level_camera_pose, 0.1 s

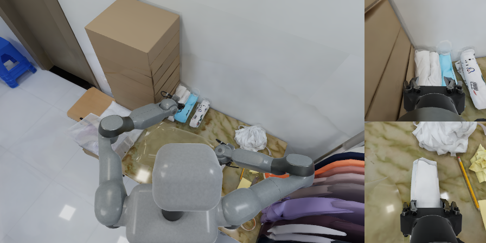R 293 1324 474, 19 95 24, 78 0 -62, 61. L -1 1197 846, 19 70 69, 85 23 -46, 74. Camera 1359, 2 87 50, 100 -2 0
R573831369519595524578500438061 L500799461519570569585523454074

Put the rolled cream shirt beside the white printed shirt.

R573831369519595524579500438021 L498800463518570569585524454075
